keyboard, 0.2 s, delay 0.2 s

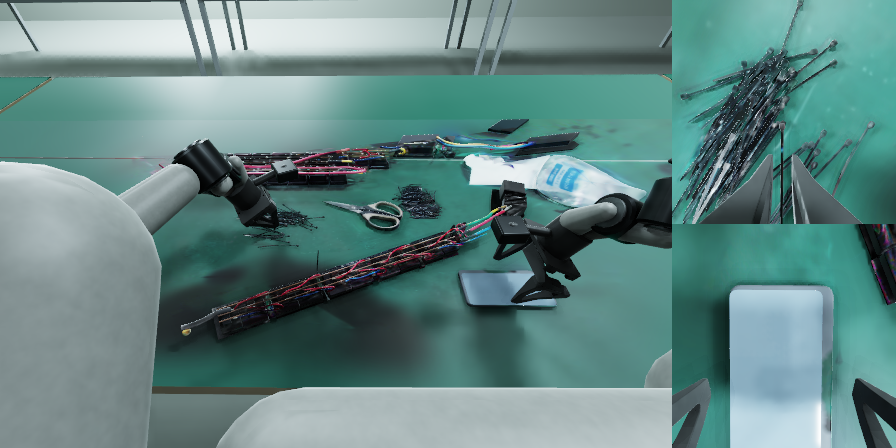R 301 483 347, -42 91 1, 1 0 100, 90. L -139 496 500, 37 91 19, 46 0 -89, 12. Base. Camera 524, -1 71 70, 100 1 0

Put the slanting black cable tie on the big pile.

R> f2 s1 x1 L> d4 f2 w1
